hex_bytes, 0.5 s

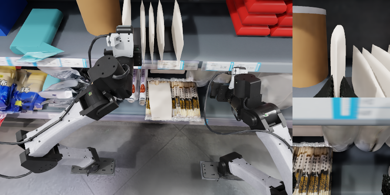R 312 606 416, 3 55 84, 100 2 -5, 94. L -67 368 438, 1 -13 99, 100 2 -1, 7. Camera 915, -1 86 51, 100 1 0

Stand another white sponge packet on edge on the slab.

80080080080080080000068487587C7F37DD7FCFFF
